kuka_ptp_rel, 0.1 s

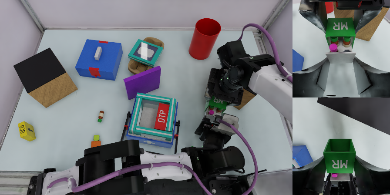R joints 13 90 67 -52 9 28, 297 -246 108, 29 -10 -95, -27 -96 1, 60. L joints -82 137 90 23 -63 -21, 227 -227 85, 95 -28 -16, -28 -96 1, 53. Camera 0 -2 707, 45 2 -89, 2 -100 -1

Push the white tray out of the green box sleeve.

R: GRIP(18.7)
L: PTP_REL {A1 0.00, A2 0.01, A3 -0.01, A4 0.05, A5 -0.01, A6 0.03}
L: GRIP(12.2)
